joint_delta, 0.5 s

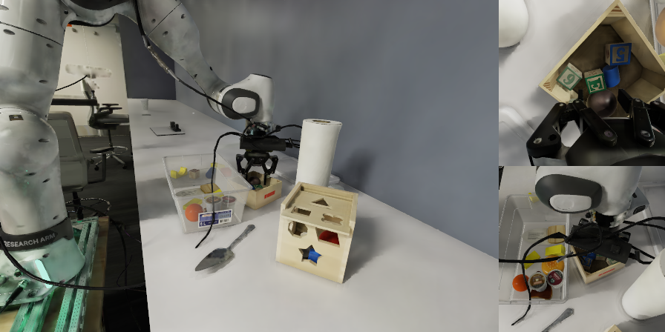R joints 22 15 -18 -121 9 137 -67, 578 55 44, 2 5 -100, -91 41 0, 60. Camera 205 -629 374, 43 84 -33, 90 -44 5

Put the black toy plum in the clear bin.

R501514506500508513501501
